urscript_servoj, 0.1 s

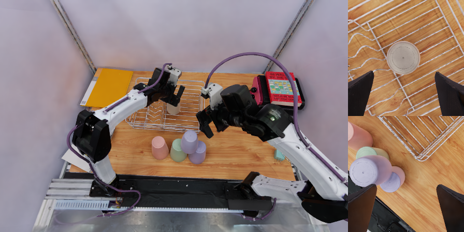R joints 44 66 80 -60 1 1, 208 -113 291, 52 47 -71, 68 -74 0, 85. L joints -32 104 84 -24 0 0, 415 44 175, 62 -40 -67, -53 -85 1, 85. Camera -115 11 862, 52 2 -86, 2 -100 -1
servoj([0.7643, 1.1529, 1.3988, -1.0464, 0.0152, 0.0197]) # right
rq_move(1) # right
servoj([-0.5665, 1.8080, 1.4741, -0.4196, -0.0035, 0.0030]) # left
rq_move(2) # left

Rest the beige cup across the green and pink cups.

rq_move(0) # right
servoj([-0.5600, 1.8752, 1.4331, -0.2940, 0.0000, 0.0078]) # left
rq_move(0) # left
